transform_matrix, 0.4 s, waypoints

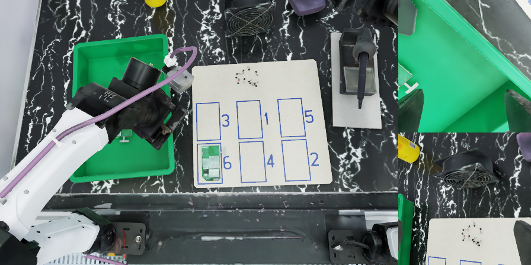R 418 -190 331, 87 33 -38, 11 -86 -49, 88. L 241 179 122, 31 -20 -93, -64 -76 -5, 63. Camera 3 11 850, 29 9 -95, 4 -100 -8
right matrix: 0.487 0.110 0.866 0.418 -0.385 -0.863 0.327 -0.190 0.784 -0.493 -0.378 0.331; gripper: 0.088
left matrix: 0.702 -0.643 0.306 0.241 -0.612 -0.765 -0.202 0.179 0.364 -0.045 -0.930 0.122; gripper: 0.063

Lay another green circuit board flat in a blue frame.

right matrix: 0.487 0.111 0.867 0.418 -0.385 -0.863 0.327 -0.190 0.784 -0.493 -0.377 0.331
left matrix: 0.221 -0.959 0.177 0.272 -0.917 -0.266 -0.299 0.287 0.334 -0.096 -0.938 0.108
